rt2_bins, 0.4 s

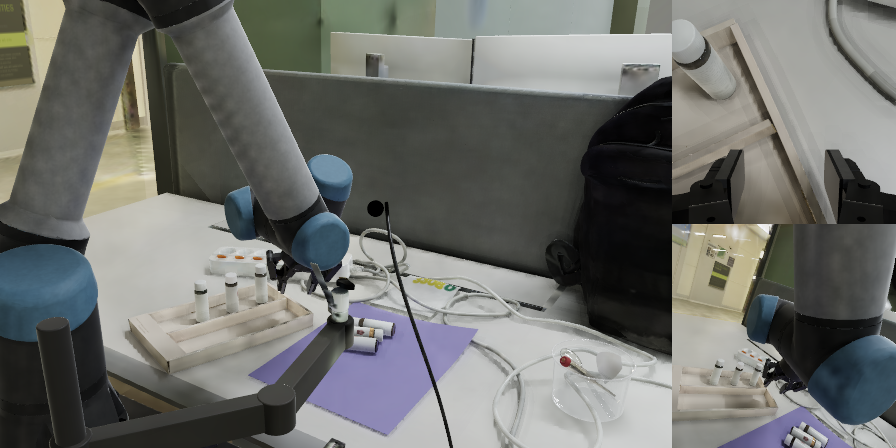R 518 42 70, 28 44 -85, 70 -70 -13, 42. Camera -352 -606 566, 79 51 -33, 54 -84 0

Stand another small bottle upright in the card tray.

0 122 64 133 73 167 82 128
